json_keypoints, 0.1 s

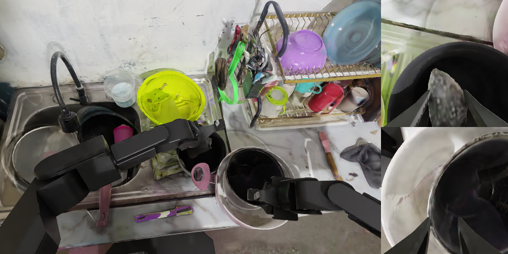R 203 -341 139, 15 22 -96, 97 -20 11, 33. L 417 -213 69, 11 -49 -86, -98 -21 -1, 39. Camera 119 -74 823, 43 -12 -89, -14 -99 7
{"right": {"points": [185.1, -368.3, 254.7, 177.6, -336.1, 136.3, 229.2, -346.7, 142.1]}, "left": {"points": [402.9, -153.1, 172.8, 387.7, -218.6, 69.1, 445.4, -206.5, 69.8]}}

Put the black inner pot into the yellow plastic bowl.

{"right": {"points": [178.1, -364.4, 257.0, 162.6, -329.7, 139.3, 221.3, -340.6, 143.5]}, "left": {"points": [401.5, -153.7, 161.0, 393.5, -216.9, 57.1, 434.9, -208.0, 57.1]}}
